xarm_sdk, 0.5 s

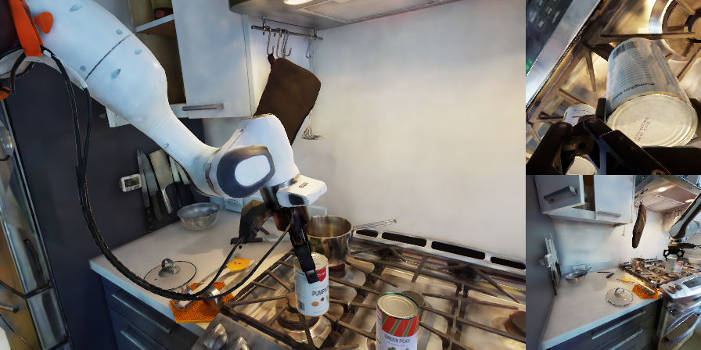R 511 -267 188, 14 -21 -97, 78 63 -2, 75. Camera 5 -572 564, 75 61 -26, 61 -78 -8
arm.set_servo_cartesian([511.0, -267.0, 187.7, -178.9, 14.6, 129.2])
arm.set_gripper_position(724)

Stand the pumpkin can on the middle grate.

arm.set_servo_cartesian([536.4, -357.4, 153.2, -179.7, 14.8, 125.5])
arm.set_gripper_position(341)
